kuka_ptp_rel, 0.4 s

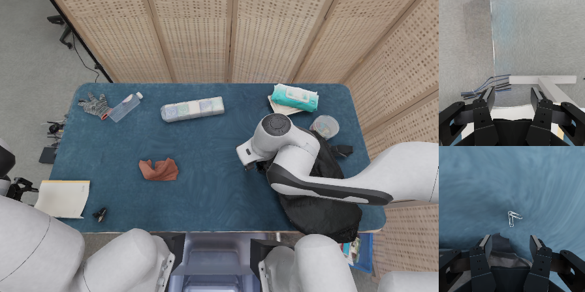R joints 102 -48 -93 -151 -69 127 -98, 376 -127 81, 0 -1 -100, 88 47 0, 52. L joints 43 32 27 -124 -29 150 -47, 171 778 14, -1 0 -100, 100 6 -1, 50. Camera 134 2 851, 36 2 -93, 8 -100 0

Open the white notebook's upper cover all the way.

R: GRIP(52.3)
L: PTP_REL {A1 -1.41, A2 -1.62, A3 0.25, A4 -2.93, A5 -0.16, A6 1.46, A7 -0.37}
L: GRIP(50.2)
